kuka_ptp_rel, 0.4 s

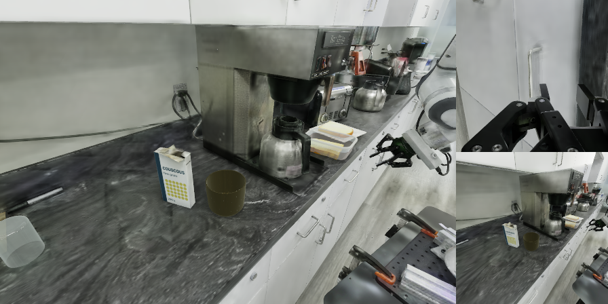R joints -17 13 -26 -150 100 141 -58, 375 -244 -10, 63 18 -76, 75 15 65, 37. Camera 53 634 438, 75 -46 -48, -53 -85 -1

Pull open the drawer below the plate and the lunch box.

PTP_REL {A1 -1.75, A2 10.55, A3 1.86, A4 4.82, A5 9.03, A6 -7.45, A7 -7.26}
GRIP(36.1)
